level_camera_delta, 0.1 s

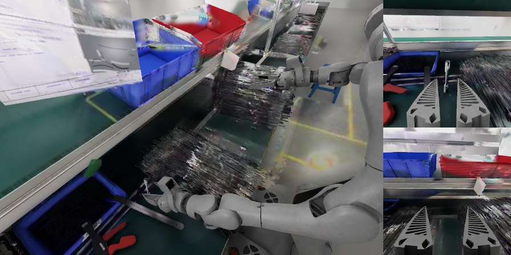R 333 434 889, -78 35 52, 55 -1 84, 119. L -178 735 451, -69 50 52, 60 -1 80, 59. Base. Camera 818, 0 64 77, 100 0 0

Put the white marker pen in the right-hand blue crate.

R500500500500500500499 L486507510500500500501 B500500500
